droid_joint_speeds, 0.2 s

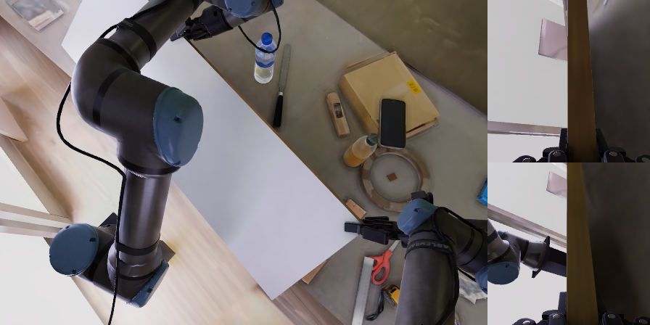R joints -82 -117 -93 -106 145 -78, 476 -148 184, -49 78 -39, 56 -6 -82, 24. L joints -73 -132 -63 -118 140 -71, 573 553 200, -62 62 -47, 57 -6 -82, 24. Camera 244 -3 981, 22 19 -96, 67 -75 0

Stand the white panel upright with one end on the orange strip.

[0.01, 0.13, -0.01, 0.02, -0.02, 0.11, 1.00, 0.02, 0.08, -0.08, 0.16, -0.05, 0.16, 0.53]
